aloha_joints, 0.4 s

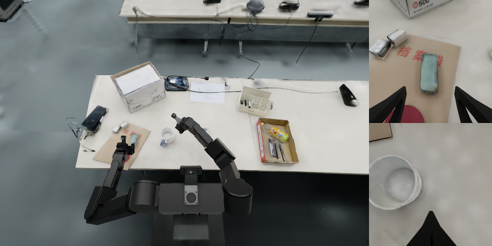R joints -45 2 46 -71 -35 9 74, 526 72 127, 30 39 -87, 80 -61 0, 0. L joints -11 -50 1 106 49 7 -39, 399 407 126, 78 -7 -62, -9 -100 0, 64. Camera -127 28 1358, 49 0 -87, 0 -100 0
[-0.185, -0.865, 0.015, 1.856, 0.849, 0.115, -0.681, 0.64, -0.788, 0.039, 0.795, -1.245, -0.611, 0.158, 1.288, 0.00]

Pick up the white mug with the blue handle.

[-0.185, -0.865, 0.015, 1.856, 0.849, 0.115, -0.681, 0.65, -0.797, -0.007, 0.816, -1.216, -0.594, 0.122, 1.275, 0.42]
